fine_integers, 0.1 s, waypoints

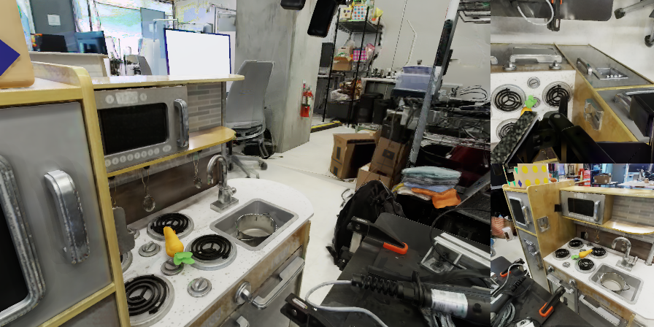R 387 125 582, 8 27 -96, -9 96 26, 66. Camera 231 397 542, 60 -72 -36, -76 -65 4
38660,12453,58182,-1261,30148,4073,6602

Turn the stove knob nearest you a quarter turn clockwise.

43984,12093,49797,-2139,30431,3164,5305
